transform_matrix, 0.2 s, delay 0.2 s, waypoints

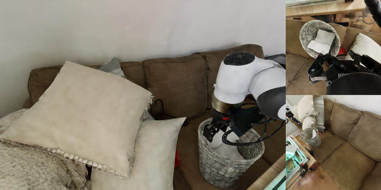R 288 221 373, 0 -21 -98, -2 98 -21, 74. Camera 72 725 853, 69 -45 -57, -51 -86 6
matrix: -1.000 -0.015 0.001 0.288 -0.015 0.978 -0.208 0.221 0.002 -0.208 -0.978 0.373; gripper: 0.074

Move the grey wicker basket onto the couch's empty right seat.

matrix: -1.000 0.000 -0.012 0.294 0.002 0.980 -0.200 0.228 0.011 -0.200 -0.980 0.351
